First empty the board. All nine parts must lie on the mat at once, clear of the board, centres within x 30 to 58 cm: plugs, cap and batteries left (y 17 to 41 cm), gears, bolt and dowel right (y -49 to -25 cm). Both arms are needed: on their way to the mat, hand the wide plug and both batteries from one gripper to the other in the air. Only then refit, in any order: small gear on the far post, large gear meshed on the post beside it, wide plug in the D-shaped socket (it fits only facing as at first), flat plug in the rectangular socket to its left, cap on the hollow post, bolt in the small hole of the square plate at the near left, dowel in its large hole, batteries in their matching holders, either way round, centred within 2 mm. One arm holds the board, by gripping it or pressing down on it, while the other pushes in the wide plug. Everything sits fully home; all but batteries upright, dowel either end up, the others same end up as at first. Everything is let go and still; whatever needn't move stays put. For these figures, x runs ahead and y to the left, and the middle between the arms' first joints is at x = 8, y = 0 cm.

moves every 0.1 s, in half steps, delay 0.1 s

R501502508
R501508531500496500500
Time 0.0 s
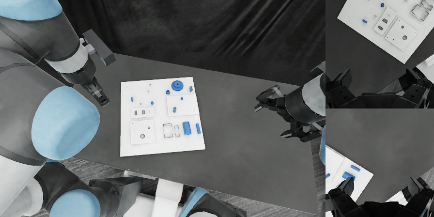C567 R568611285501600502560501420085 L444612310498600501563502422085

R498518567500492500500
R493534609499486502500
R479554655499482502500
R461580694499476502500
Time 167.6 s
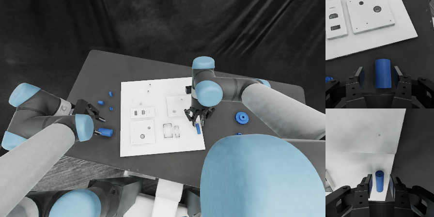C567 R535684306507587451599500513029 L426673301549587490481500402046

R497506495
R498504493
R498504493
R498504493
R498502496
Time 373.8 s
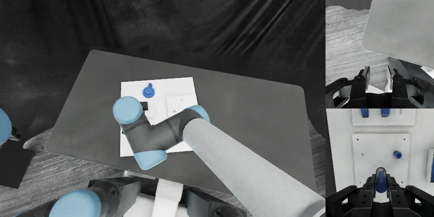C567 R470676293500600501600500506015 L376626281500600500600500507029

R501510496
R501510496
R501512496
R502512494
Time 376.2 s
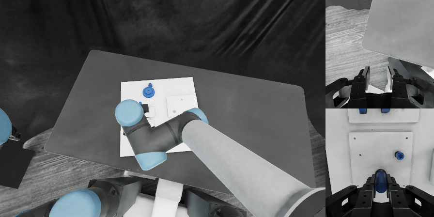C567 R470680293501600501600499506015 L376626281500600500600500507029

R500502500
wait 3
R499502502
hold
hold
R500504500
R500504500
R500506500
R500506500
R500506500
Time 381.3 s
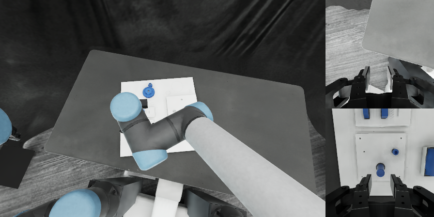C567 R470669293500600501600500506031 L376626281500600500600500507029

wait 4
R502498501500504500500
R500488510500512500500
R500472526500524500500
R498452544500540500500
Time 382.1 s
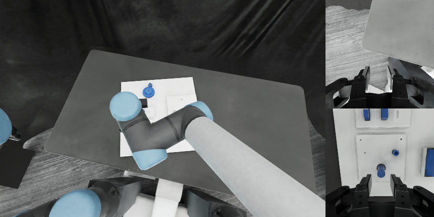C567 R470668294500600501600500505031 L376626281500600500600500507029

R498430560500556500500
R500410574500570500500
R502394581499582502500
R506380586499590502500
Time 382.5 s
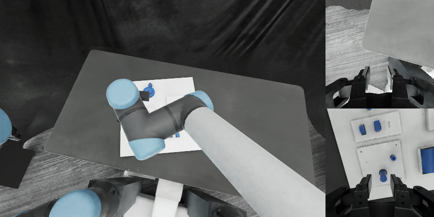C567 R469661300500600501599500484031 L376626281500600500600500507029

R510372584499594502500
R514366582500596500500
R517368575500592500500
R519374566500586500500
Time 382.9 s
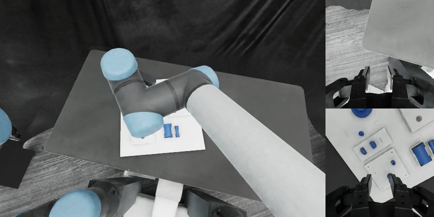C567 R470646310500600501586500448031 L376626281500600500600500507029

R521386555500578500500
R519404543500564500500
R516428531500548500500
R512452520500532500500
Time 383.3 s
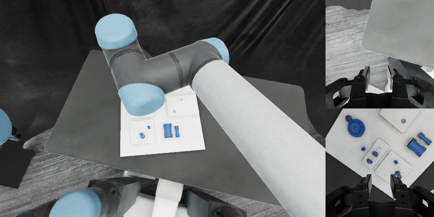C567 R472633317500600500564500423031 L376626281500600500600500507029

R510472510500518500500
R506484505498510499500
R506492502
R504494501
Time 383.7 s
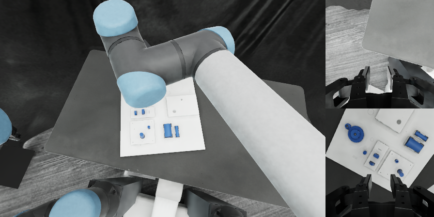C567 R472629319500600500556500417031 L376626281500600500600500507029

R504498501
R504500501
hold
hold
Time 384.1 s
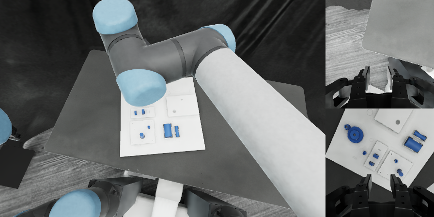C567 R473628319501600500556500417031 L376626281500600500600500507029

hold
hold
hold
hold
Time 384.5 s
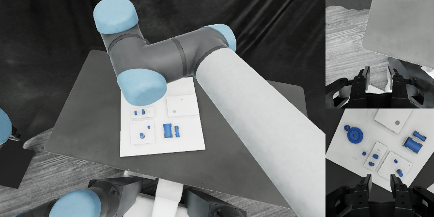C567 R473628319501600500555499417031 L376626281500600500600500507029

hold
hold
hold
hold
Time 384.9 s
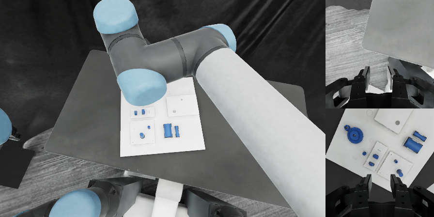C567 R473628319501600500555499417031 L376626281500600500600500507029

hold
hold
hold
hold
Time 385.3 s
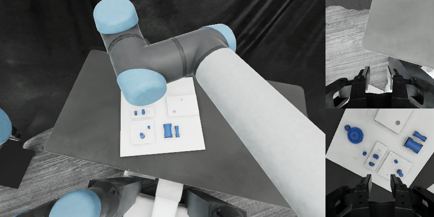C567 R473628319501600500555500417031 L376626281500600500600500507029

done
